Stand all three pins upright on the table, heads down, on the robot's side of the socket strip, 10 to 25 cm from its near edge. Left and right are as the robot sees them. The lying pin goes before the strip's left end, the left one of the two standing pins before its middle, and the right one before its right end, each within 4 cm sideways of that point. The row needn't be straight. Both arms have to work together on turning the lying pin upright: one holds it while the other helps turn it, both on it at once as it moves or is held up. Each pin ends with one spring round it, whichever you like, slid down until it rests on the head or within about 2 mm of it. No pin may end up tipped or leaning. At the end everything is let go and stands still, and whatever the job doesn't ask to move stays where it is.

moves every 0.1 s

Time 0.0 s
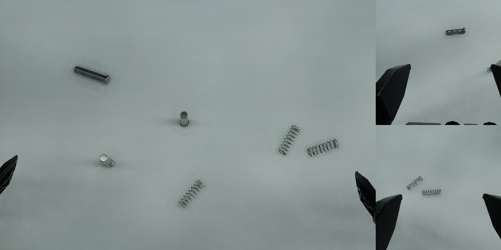C578 R571698277474563574595504530082e572690212 L436700285536560572590498457082e427697225

R486506504501497500500 L501495507495501502500
R473511508502493500500 L502490515491501505500
R462514511503490500500 L502488519487502506500
R461515511503490500500 L510496522487501504500
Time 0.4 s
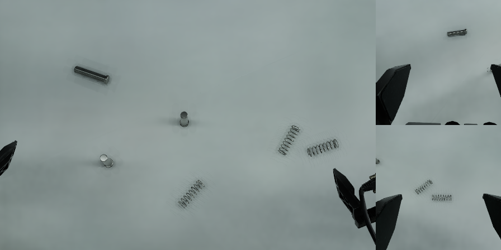C578 R563702279468561573593505536082e569694214 L437695290534567566589501454082e424689232

R460515511503490500500 L516502526489502503500
R460515512503490500500 L521505529490502502500
R459515512504490499500 L523515525493498501500
R459515512504491499500 L526522521497493500500
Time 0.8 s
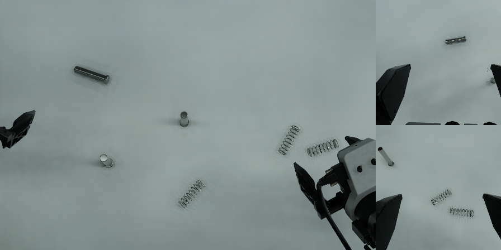C578 R550708283461558571589504545082e565699216 L443697301532573561589500453082e425684244

R459515511504491500500e490509504 L532525518500490498500e508507511
R471508508503493500500e496503503 L528510510501494498500
R469509507502492501491 L528508509503492496495
R465511508502492501491 L524512509503489497495
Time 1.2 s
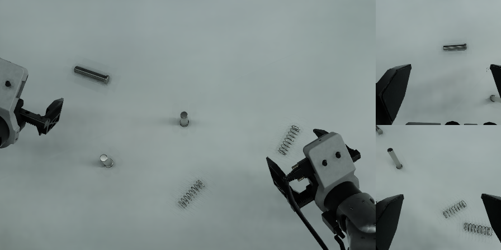C578 R540712286456556570586502552076e562702217 L451704305526572564593500463079e428687247

R458514510503491501494 L523516509503487498500
R458515511503492501481 L519513510503486499492e509512501
R457515511503492501481 L516512509503485499492e504507499
R457514510503491501489 L516512508502486499495
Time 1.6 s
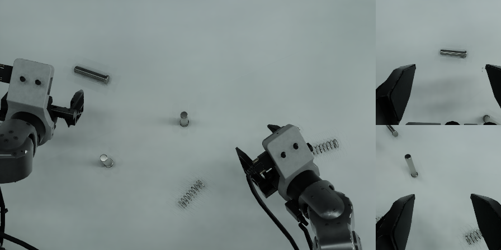C578 R527718290450554567581502558056e557705221 L457710308514571569598500480071e432694248

R457514510502491501478 L518512508502485499493
R457514510502491501479 L516512508502484500493
R461512508502492501488 L513509507502486500495
R466511507502493500500 L511510508502483500493
